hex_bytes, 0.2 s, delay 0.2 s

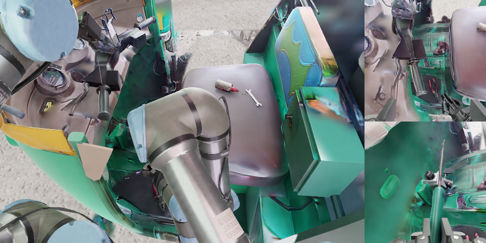R -154 845 555, -40 43 81, 87 44 20, 17. L -252 303 519, 4 87 50, 100 1 -9, 87. Camera 840, -3 74 67, 100 5 0

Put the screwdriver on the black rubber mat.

5C08B6A327CE768689FFF800800800800800800005
